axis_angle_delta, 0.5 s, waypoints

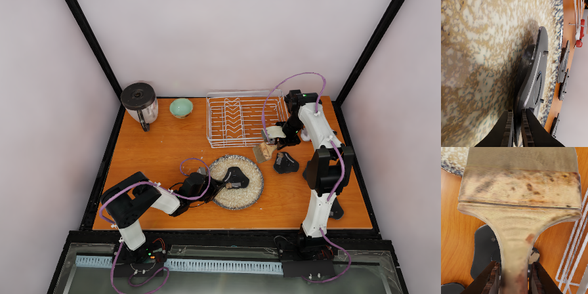R 367 -235 154, -5 25 -97, 97 23 1, 18. L 254 -7 34, 47 -73 -49, 27 -42 87, 5. Camera -155 -12 967, 54 1 -84, -1 -100 -2

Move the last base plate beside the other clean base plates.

right position: 4.8 0.6 3.6; rotation: 0.21 -0.05 -0.98 25.6; gripper: 0.0
left position: -1.2 -4.2 10.5; rotation: -0.75 -0.63 -0.19 13.3; gripper: 0.0
